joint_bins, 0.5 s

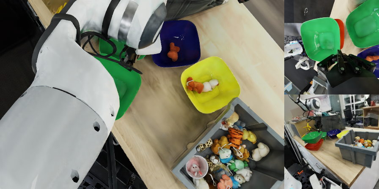R joints 3 26 10 -97 -1 102 100, 553 131 191, -36 1 -93, 93 4 -36, 2. Camera 394 -31 863, 15 11 -98, 58 -82 0

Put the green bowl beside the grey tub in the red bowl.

133 144 128 126 127 146 133 0
